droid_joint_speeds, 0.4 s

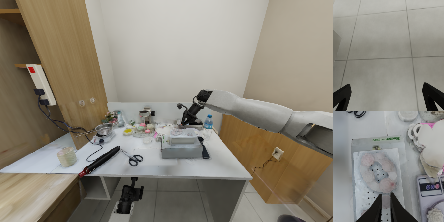R joints -98 -38 88 77 -41 -42 71, 693 -51 210, 3 53 -85, 100 -7 -1, 11. L joints -5 8 1 -97 0 41 1, 598 294 -266, 77 8 -63, -1 -99 -14, 89. Torso joints -555. Base. Camera 145 57 494, 94 0 -34, 0 -100 -1

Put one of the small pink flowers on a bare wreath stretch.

[-0.01, 0.13, 0.02, -0.07, -0.06, 0.00, -0.07, 1.00, 0.00, 0.00, 0.00, 0.00, 0.00, 0.00, 0.00, 0.01, 0.000, 0.000, 0.000, 0.000]
